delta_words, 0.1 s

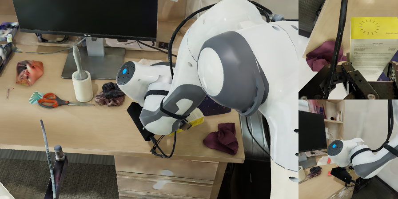R 115 851 749, 52 82 25, -44 0 90, 49. Camera 936, 0 71 70, 100 0 0

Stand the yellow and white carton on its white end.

R left 9 up 3 away 2 tipnear 1 tipleft 1 close 1
